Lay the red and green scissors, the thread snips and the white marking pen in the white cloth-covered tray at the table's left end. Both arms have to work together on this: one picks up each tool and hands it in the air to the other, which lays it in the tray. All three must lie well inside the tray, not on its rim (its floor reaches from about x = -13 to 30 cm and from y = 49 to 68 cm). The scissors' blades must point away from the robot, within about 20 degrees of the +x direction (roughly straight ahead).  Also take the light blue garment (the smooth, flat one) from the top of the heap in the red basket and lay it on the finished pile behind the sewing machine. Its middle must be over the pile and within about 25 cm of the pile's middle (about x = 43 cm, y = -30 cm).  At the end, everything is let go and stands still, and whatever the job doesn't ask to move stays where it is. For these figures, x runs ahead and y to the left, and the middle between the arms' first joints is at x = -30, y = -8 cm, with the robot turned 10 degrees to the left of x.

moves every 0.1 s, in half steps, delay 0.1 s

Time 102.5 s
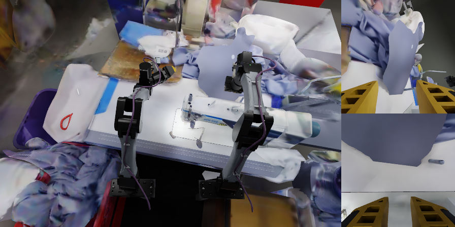C562 R582695391505596529598501482022 L509698424579519558538410477042

hold
hold
hold
hold
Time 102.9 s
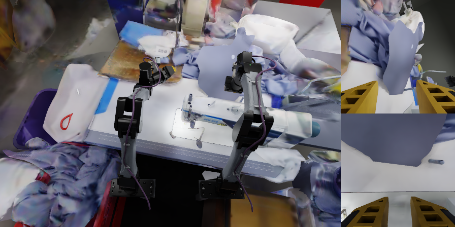C562 R582695391505596529598501482022 L509698424579519558538410477042

done
